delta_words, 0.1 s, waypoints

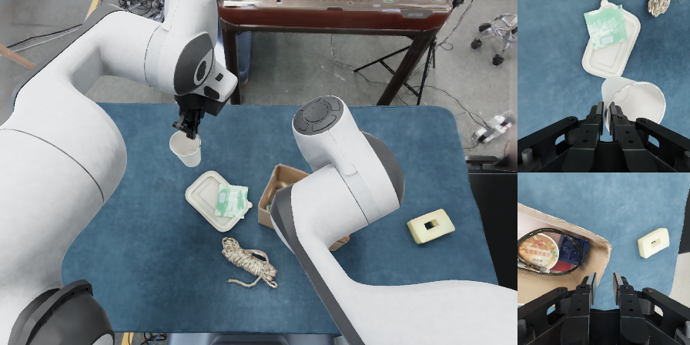R 218 626 202, 42 91 -6, 91 -42 -3, 21. L -153 625 369, -17 97 -20, -37 -25 -90, 7. Camera 870, 1 92 39, 100 -1 0

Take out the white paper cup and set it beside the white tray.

R left 15 down 15 away 10 tipnear 1 tipright 1 close 1 L left 30 down 20 away 30 tipaway 1 ccw 10 open 1
